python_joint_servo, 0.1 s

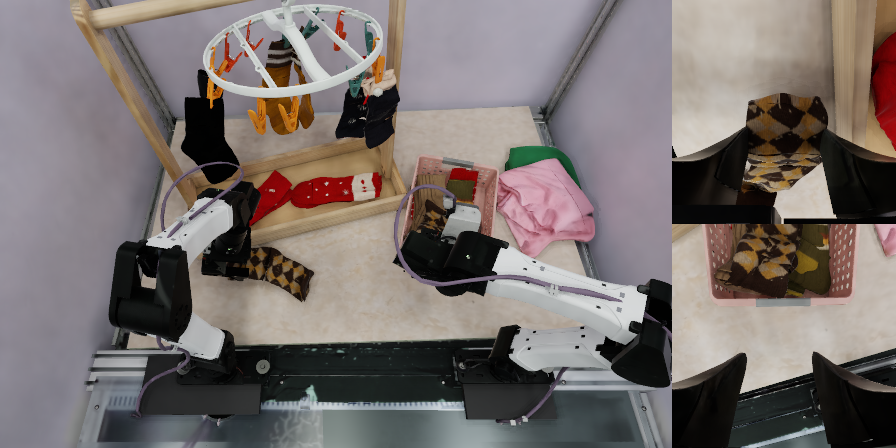R joints 61 67 57 -70 40 72, 169 -171 164, 61 -19 -77, -27 -96 3, 71. L joints -12 88 54 -62 -22 -107, 232 289 60, -4 38 -92, 100 7 -1, 72. Camera -158 16 955, 48 4 -88, 0 -100 -4
right.servo_j([1.066, 1.175, 0.999, -1.225, 0.695, 1.260])
right.gripper.move(0.071)
left.servo_j([-0.210, 1.531, 0.943, -1.090, -0.385, -1.869])
left.gripper.move(0.072)

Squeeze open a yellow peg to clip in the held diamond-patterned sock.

right.gripper.move(0.070)
left.servo_j([-0.272, 1.434, 1.085, -1.296, -0.467, -1.738])
left.gripper.move(0.062)
